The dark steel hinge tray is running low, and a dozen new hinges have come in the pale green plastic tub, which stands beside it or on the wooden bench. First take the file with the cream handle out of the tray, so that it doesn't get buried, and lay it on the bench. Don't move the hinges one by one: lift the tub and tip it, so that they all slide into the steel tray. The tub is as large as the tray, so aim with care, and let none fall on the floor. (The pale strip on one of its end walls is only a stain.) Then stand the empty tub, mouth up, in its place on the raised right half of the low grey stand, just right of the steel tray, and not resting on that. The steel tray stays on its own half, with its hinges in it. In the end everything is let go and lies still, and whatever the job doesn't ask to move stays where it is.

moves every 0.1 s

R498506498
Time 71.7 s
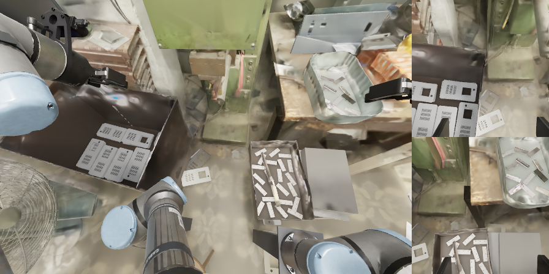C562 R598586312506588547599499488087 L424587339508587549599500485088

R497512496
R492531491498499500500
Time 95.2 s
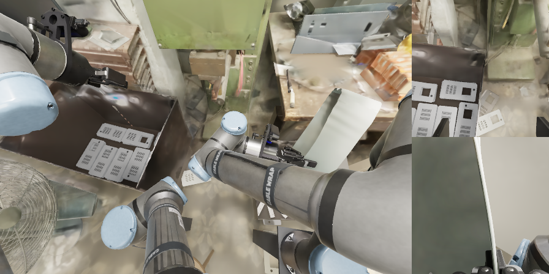C562 R578639289595500467473441424006 L424587339508587549599500485088

R459506522483501473493
R458511525484500475493
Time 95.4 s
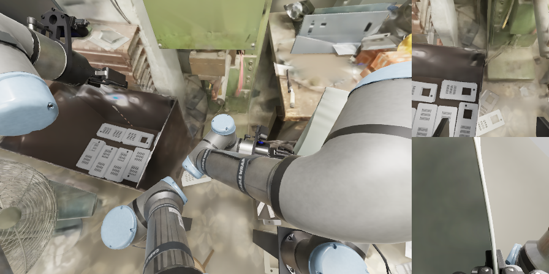C562 R572639292593484468465439429006 L424587339508587549599500485088

R455517529484500475493
R452522532484500476493
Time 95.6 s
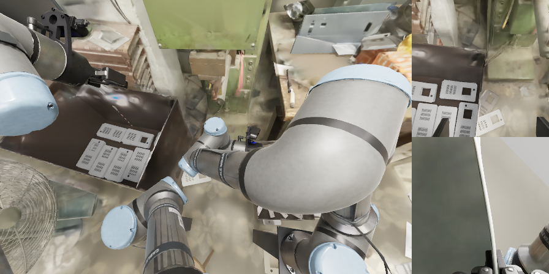C562 R568640295592475469460439432006 L424587339508587549599500485088

R450528534484500476493
R448533536484500476493
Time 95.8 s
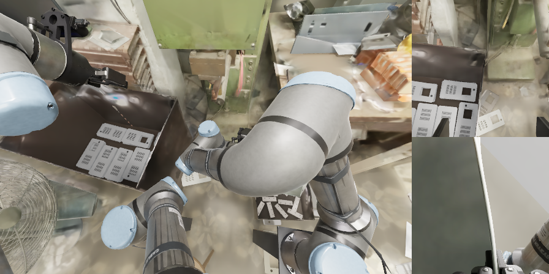C562 R561644300588462471453439437006 L424587339508587549599500485088

R450535536485500477493
R452537534486500479493
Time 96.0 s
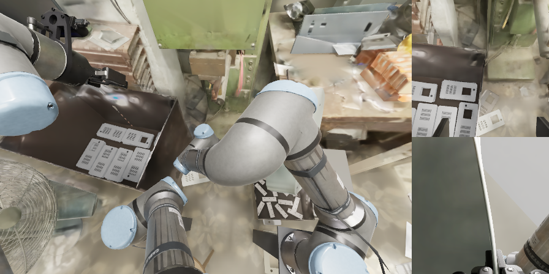C562 R555649304584452474447440440006 L424587339508587549599500485088

R461531528489500483493
R469525522491500486493
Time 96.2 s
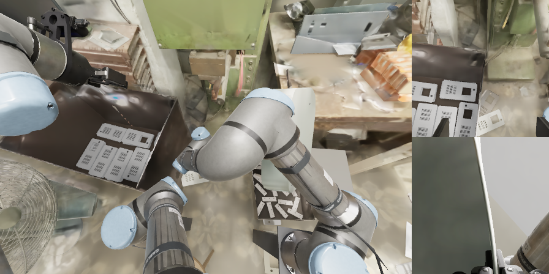C562 R550653308580445476443441443006 L424587339508587549599500485088

R480516514494500490493
R488509509496500494493
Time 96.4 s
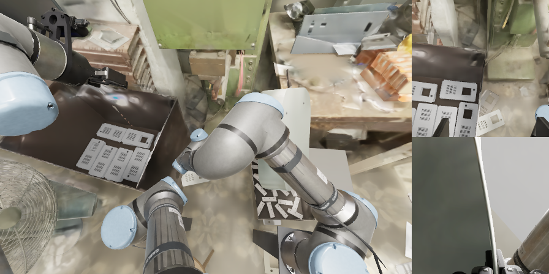C562 R547656310578441478440442444006 L424587339508587549599500485088

R493504505498500496493
R497501502
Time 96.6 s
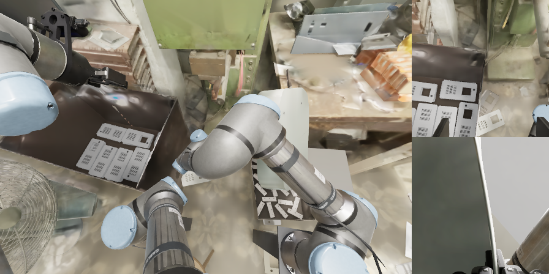C562 R546656310577440478440442445006 L424587339508587549599500485088

R498500501
hold
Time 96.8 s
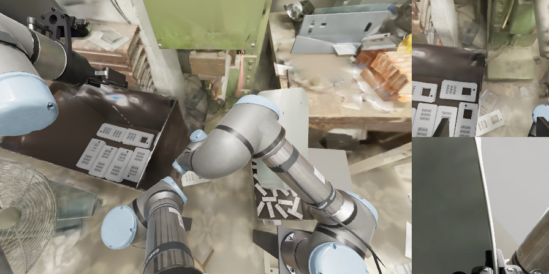C562 R546657310577439479439443445006 L424587339508587549599500485088

hold
hold
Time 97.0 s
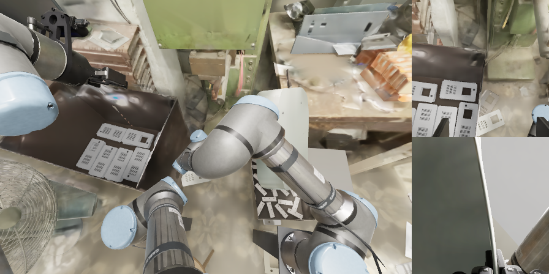C562 R545656310576439479439443445006 L424587339508587549599500485088

hold
hold
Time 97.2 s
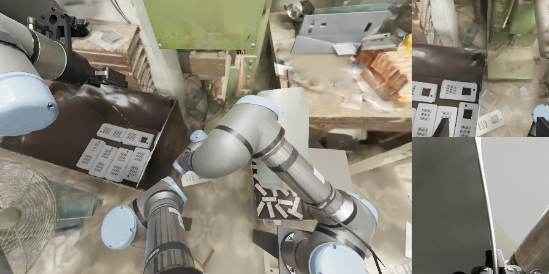C562 R545656310576438479438443445006 L424587339508587549599500485088

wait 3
R505496501500500502493
R509492502499499505493
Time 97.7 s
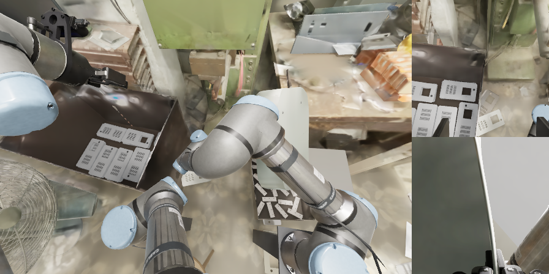C562 R546656311576438479438443445006 L424587339508587549599500485088

R522484505498497511493
R533477507498495516493
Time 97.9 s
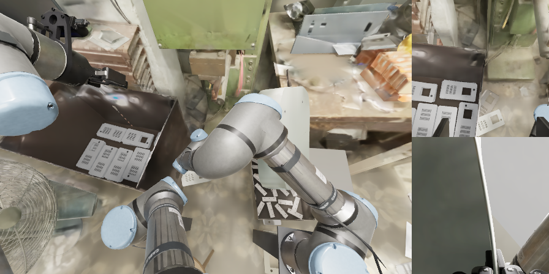C562 R547655311577440480440442446006 L424587339508587549599500485088

R551468508497491525493
R565460509496489532493
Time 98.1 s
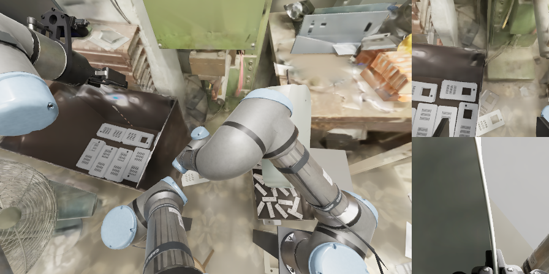C562 R553651312584448483448435445006 L424587339508587549599500485088

R581456506495486539493
R593454503494484544493
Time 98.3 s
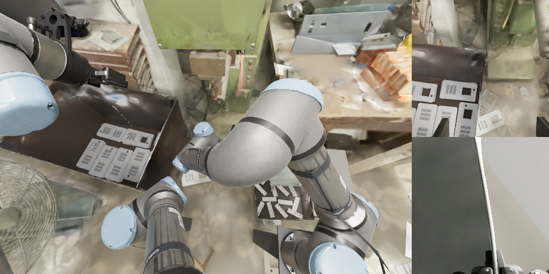C562 R559646313589457487458429444006 L424587339508587549599500485088

R601458497494483547493
R605463492493482549493
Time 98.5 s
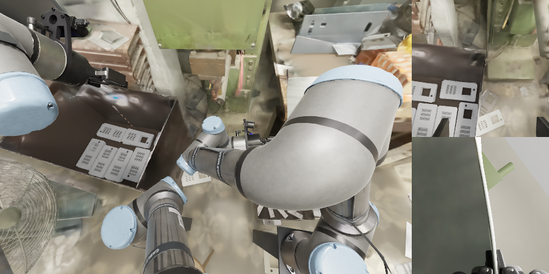C562 R574639313598480496481419445006 L424587339508587549599500485088

R607473487493481550493
R607481483493481551493
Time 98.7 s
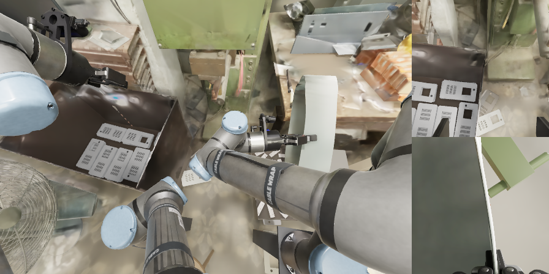C562 R587635312600501503502415447006 L424587339508587549599500485088

R606492480492480551493
R603501478492481550493
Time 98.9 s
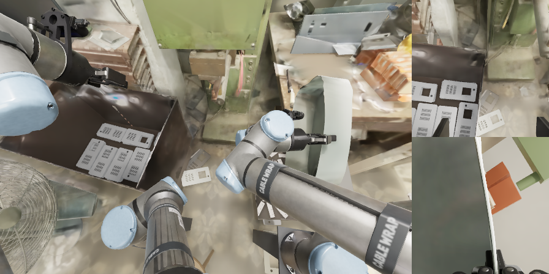C562 R601634310597523509525416452006 L424587339508587549599500485088

R578503483495484537493
R571510483495485535493
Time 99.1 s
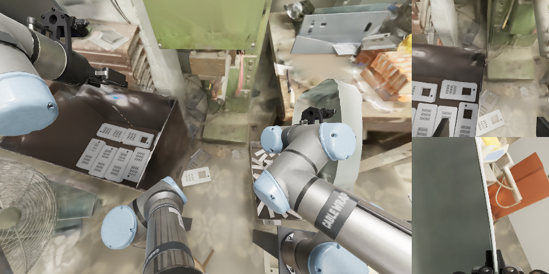C562 R611635307590541514543420457006 L424587339508587549599500485088

R555508487497488526493
R556514486496488528493
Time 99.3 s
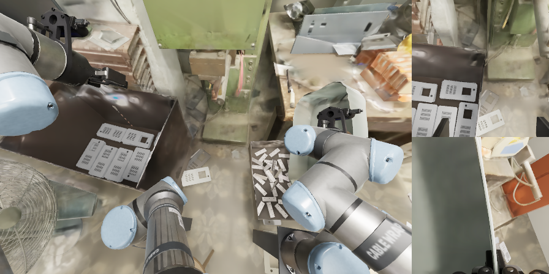C562 R617636306585550517552424461006 L424587339508587549599500485088

R548511488498489523493
R553519486496489527493
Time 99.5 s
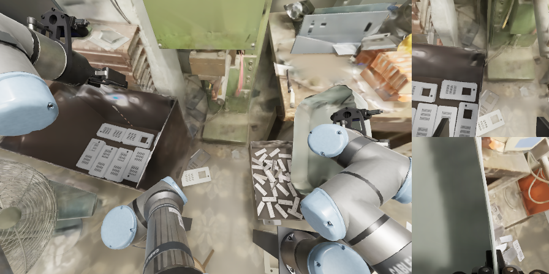C562 R625638304577561519564431466006 L424587339508587549599500485088

R546516488498490523493
R555524486497488528493
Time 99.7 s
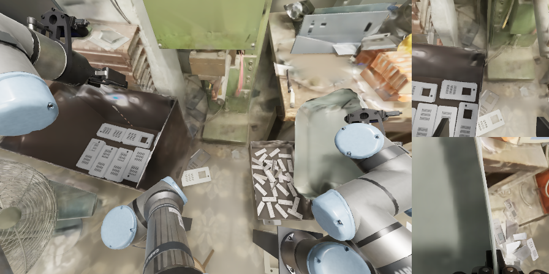C562 R631641302569570521572438470006 L424587339508587549599500485088

R546519489499489522493
R556532487498487528493
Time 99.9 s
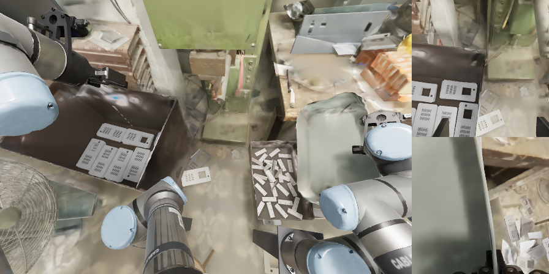C562 R636644300559578522580446474006 L424587339508587549599500485088

R565543486497485533493
R572558484496484537493
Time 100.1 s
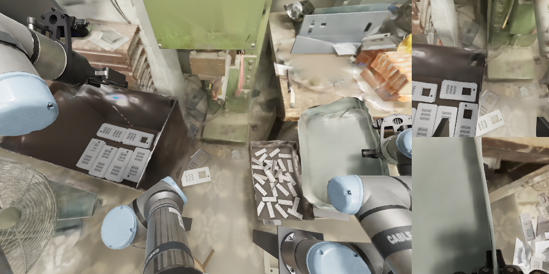C562 R641648298551583522586453478006 L424587339508587549599500485088

R578568485497483541493
R577575487498483540493
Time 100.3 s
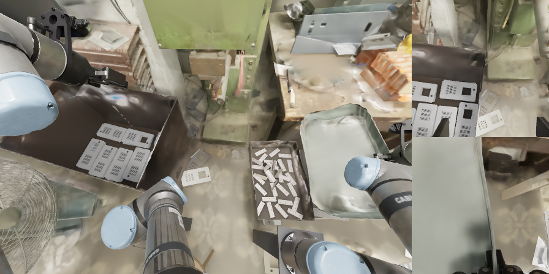C562 R652658296530593521595472487006 L424587339508587549599500485088

R574581488499485540493
R564576490500487535493
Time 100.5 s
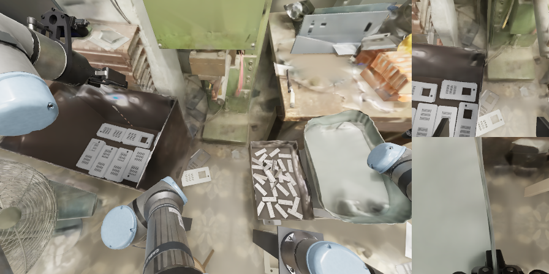C562 R658665295517596521599484493006 L424587339508587549599500485088

R555571492500489530493
R541558494499492523493
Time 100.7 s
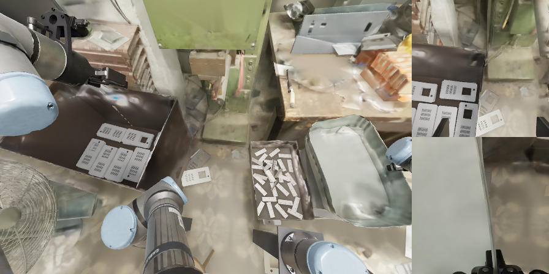C562 R667676294498598521600502499006 L424587339508587549599500485088

R530545496499494517493
R519529498500496511493
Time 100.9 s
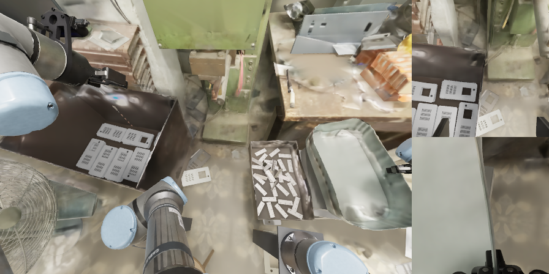C562 R671682293490597520600510502006 L424587339508587549599500485088

R512517499500498507493
R506509500500499503493
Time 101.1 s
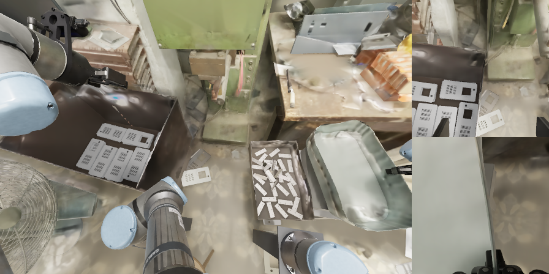C562 R673684293487597520599513503006 L424587339508587549599500485088

R504504500
R502502501
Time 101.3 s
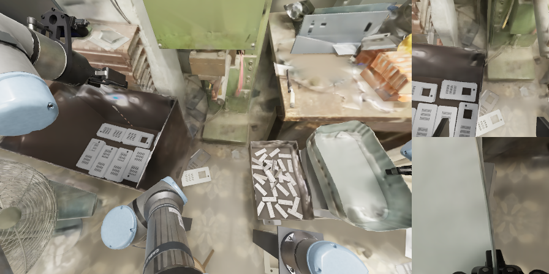C562 R673685293486597520599514503006 L424587339508587549599500485088

hold
hold
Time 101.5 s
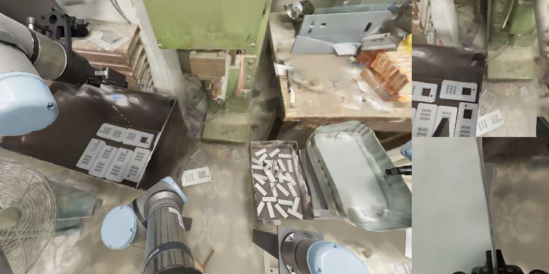C562 R673686293486597520599514503006 L424587339508587549599500485088

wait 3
R500505500
R499511501500502500493
R497530502501505500493
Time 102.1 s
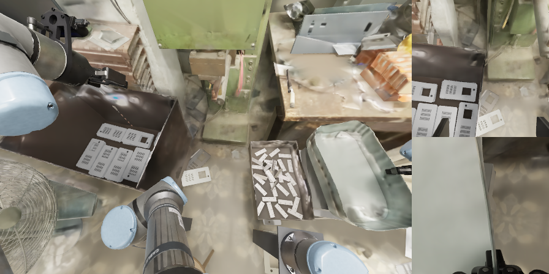C562 R674686294486597520599514503006 L424587339508587549599500485088

R496546503501508499493
R495557503501507499493
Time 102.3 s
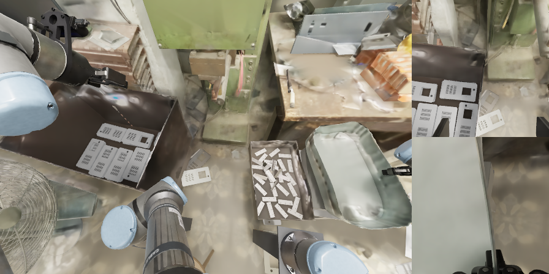C562 R674690294487597520599514501006 L424587339508587549599500485088

R494562503500505500493
R494554502500503500493
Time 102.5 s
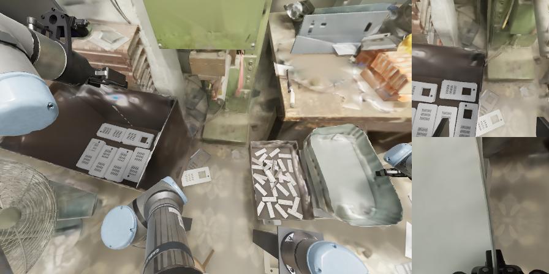C562 R673699295488597521599513497006 L424587339508587549599500485088

R494544501
R495532500
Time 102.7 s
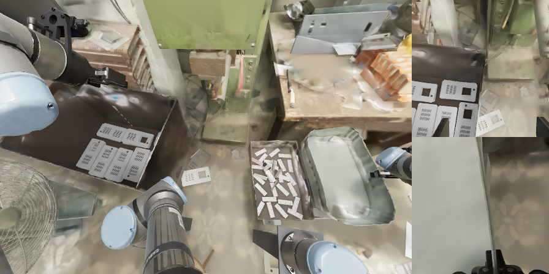C562 R672705295488597521599513497006 L424587339508587549599500485088

R496523500
R497515499
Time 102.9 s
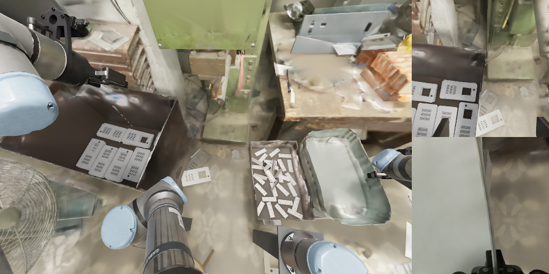C562 R672707295488597521599513496006 L424587339508587549599500485088

R498509499
R499505499
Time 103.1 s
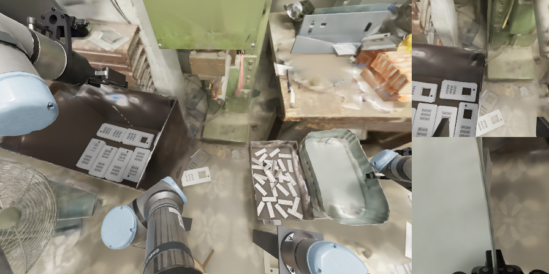C562 R672709295488597522599513496006 L424587339508587549599500485088

R499503499
R499502499
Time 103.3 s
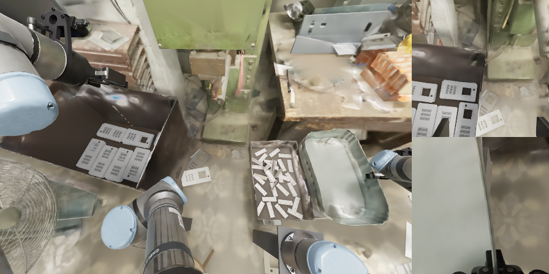C562 R672709295488597521599513496006 L424587339508587549599500485088

hold
hold
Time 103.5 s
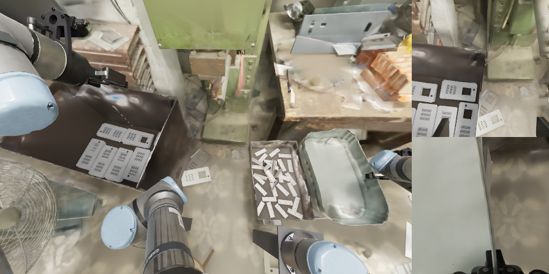C562 R672709295488597521599513496006 L424587339508587549599500485088

hold
R500499500500500500533
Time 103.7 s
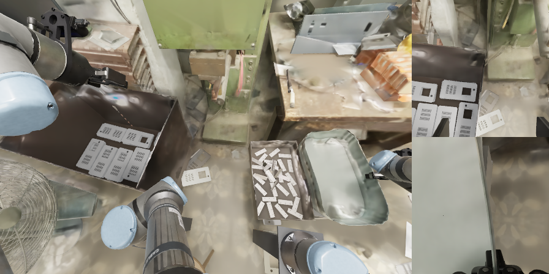C562 R672709295488597521599513496006 L424587339508587549599500485088

R501499501500500500533
R501499501500500500533
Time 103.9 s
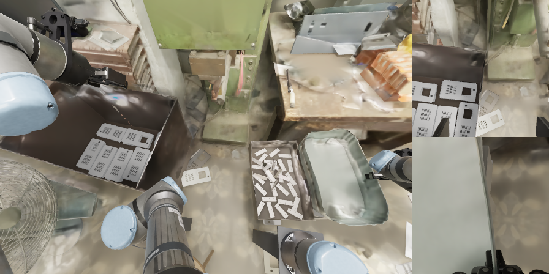C562 R672709295488597521599513496010 L424587339508587549599500485088

R501499501500500500533
R501492499500500500526
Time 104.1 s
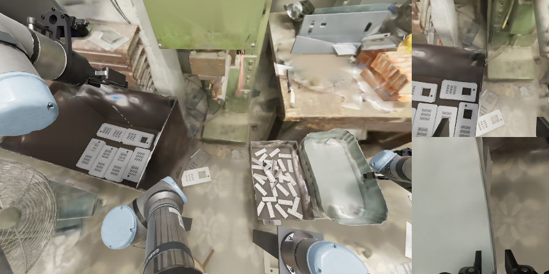C562 R672709295488597521599513496033 L424587339508587549599500485088

R502486497500500500512
R504468493500500500512
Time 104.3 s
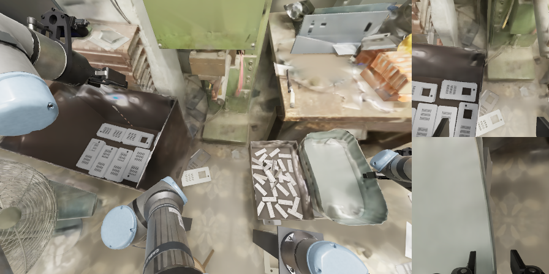C562 R672709295488597521599513496039 L424587339508587549599500485088

R506452489500500500512
R505430485497499500540
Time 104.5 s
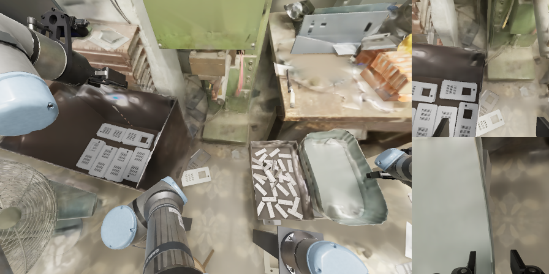C562 R672705294488597521599513496039 L424587339508587549599500485088

R503413482494498501540
R494402482488497501540
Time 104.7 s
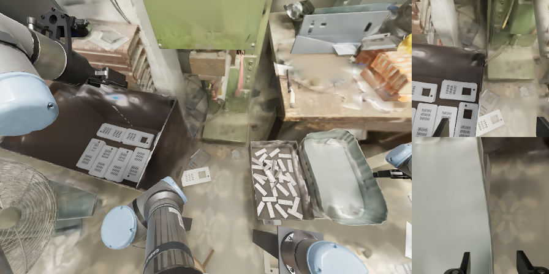C562 R673696292488597520599513496051 L424587339508587549599500485088

R486396483484496502536
R478402486484496502526
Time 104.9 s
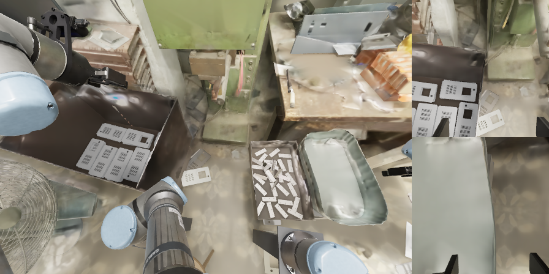C562 R672681290487598513599514497079 L424587339508587549599500485088

R473410489484496502512
R475429492488497501500
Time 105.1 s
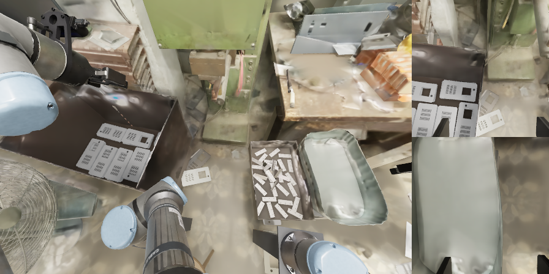C562 R669670289486599506599515498087 L424587339508587549599500485088

R479446494491498501500
R486465496495498500500
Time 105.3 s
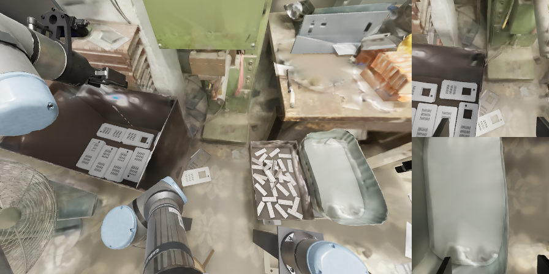C562 R666662288485599502599515498087 L424587339508587549599500485088

R491480498497499500500
R495489499
